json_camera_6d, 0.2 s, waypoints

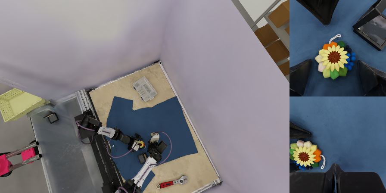R 38 402 1219, -22 -15 96, 97 7 23, 0. L -46 391 1236, 80 47 37, -42 88 -21, 86. Camera 1313, 0 -23 -97
{"right": {"position": [0.038, 0.402, 1.219], "rotation": [0.101, -0.986, -0.135, 0.971, 0.068, 0.228], "gripper": 0.000}, "left": {"position": [-0.046, 0.391, 1.236], "rotation": [0.427, -0.013, -0.904, -0.420, 0.883, -0.211], "gripper": 0.086}}

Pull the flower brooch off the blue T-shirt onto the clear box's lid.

{"right": {"position": [0.041, 0.403, 1.236], "rotation": [0.104, -0.986, -0.129, 0.970, 0.072, 0.230], "gripper": 0.000}, "left": {"position": [-0.036, 0.394, 1.233], "rotation": [0.412, -0.028, -0.911, -0.412, 0.886, -0.213], "gripper": 0.087}}
